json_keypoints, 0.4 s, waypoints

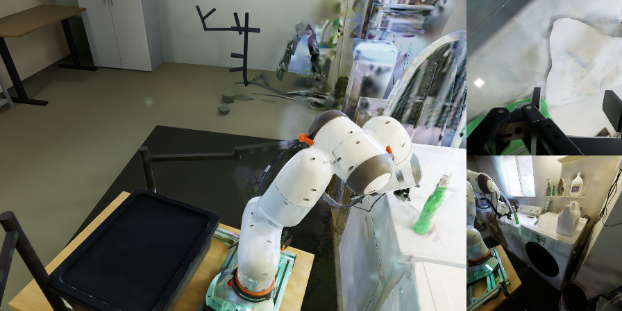R 553 -428 82, 36 -43 -83, 79 -34 51, 64. Camera -572 -165 948, 74 32 -59, 39 -92 0
{"arm": {"points": [510.3, -376.5, 181.9, 520.1, -413.4, 60.6, 586.6, -441.7, 103.8]}}

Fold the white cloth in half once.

{"arm": {"points": [530.0, -381.5, 159.7, 542.2, -422.1, 39.9, 607.6, -448.7, 84.8]}}
